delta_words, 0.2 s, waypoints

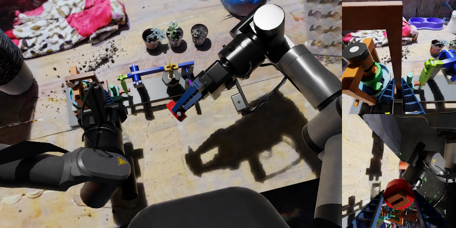R 20 653 225, -74 31 -60, -24 -95 -19, 54. L -189 731 294, -20 42 88, 97 0 23, 12. Camera 841, 0 95 31, 100 0 0

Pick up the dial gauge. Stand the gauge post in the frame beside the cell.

R right 0 close 41 L left 2 down 1 near 1 tipaway 0 close 12
